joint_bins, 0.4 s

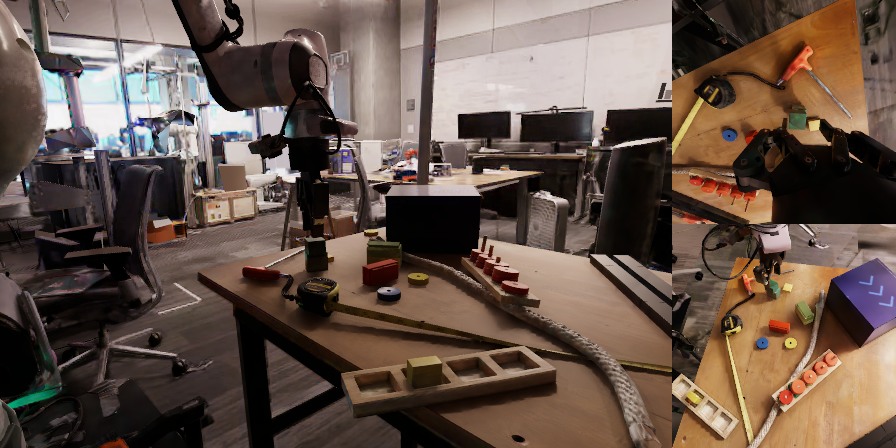R joints 34 21 -4 -111 0 131 53, 529 308 78, 0 0 -100, 37 93 0, 54. Camera 64 -311 258, 63 75 -22, 76 -65 -3

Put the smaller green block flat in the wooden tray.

126 132 128 123 128 137 127 156
